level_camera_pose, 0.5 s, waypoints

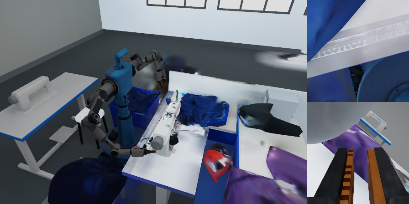R 2 1119 998, 99 -10 -4, -9 -64 -76, 6. L 99 1006 1770, 30 92 -27, -58 -6 -81, 52. Camera 1241, 0 56 83, 100 0 0
R501780499599490496491436424006 L525752692530592473442494419052

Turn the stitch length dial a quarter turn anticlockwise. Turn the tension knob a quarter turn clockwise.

R495782503599491491488443419009 L525755684535588469447491415051
